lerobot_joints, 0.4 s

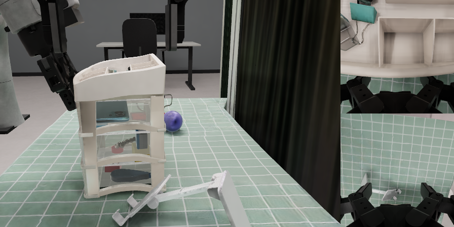R joints -8 -10 -12 -128 -2 119 21, 463 -421 293, 0 0 -100, -99 -10 0, 85. L joints 31 -50 -89 -146 -55 143 -66, 339 -93 163, 37 4 -93, 9 -100 0, 85. Camera 493 -677 308, 6 96 -29, 100 -6 0
{"right_j1.pos": -7.7, "right_j2.pos": -9.5, "right_j3.pos": -12.2, "right_j4.pos": -128.4, "right_j5.pos": -2.4, "right_j6.pos": 119.0, "right_j7.pos": 20.9, "right_grip.pos": 100, "left_j1.pos": 31.3, "left_j2.pos": -49.8, "left_j3.pos": -89.3, "left_j4.pos": -145.9, "left_j5.pos": -54.7, "left_j6.pos": 143.0, "left_j7.pos": -66.4, "left_grip.pos": 100}

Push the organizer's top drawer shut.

{"right_j1.pos": -7.7, "right_j2.pos": -9.5, "right_j3.pos": -12.2, "right_j4.pos": -128.4, "right_j5.pos": -2.4, "right_j6.pos": 119.0, "right_j7.pos": 20.9, "right_grip.pos": 100, "left_j1.pos": 19.8, "left_j2.pos": -54.9, "left_j3.pos": -75.3, "left_j4.pos": -146.3, "left_j5.pos": -47.8, "left_j6.pos": 131.5, "left_j7.pos": -70.9, "left_grip.pos": 100}
